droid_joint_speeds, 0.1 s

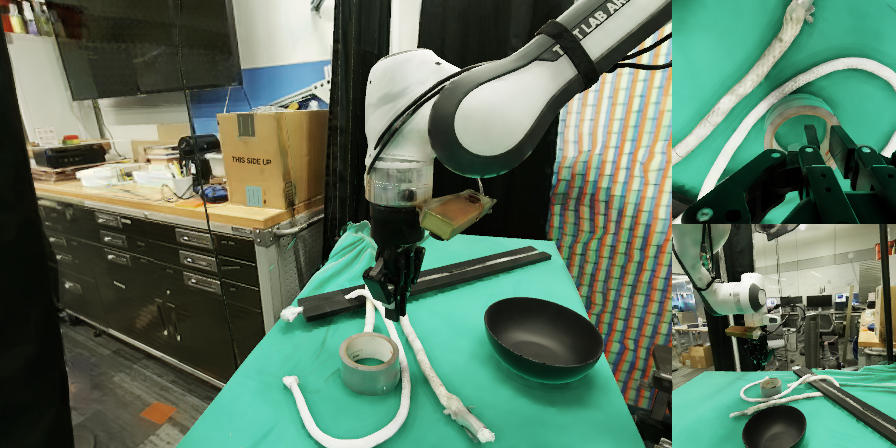R joints 5 18 13 -113 -4 130 24, 581 183 135, -1 0 -100, 8 100 0, 12. Camera 377 611 423, 56 -77 -30, -82 -57 -4

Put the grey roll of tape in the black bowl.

[0.07, 0.18, -0.02, 0.24, -0.04, -0.06, 0.06, 0.47]
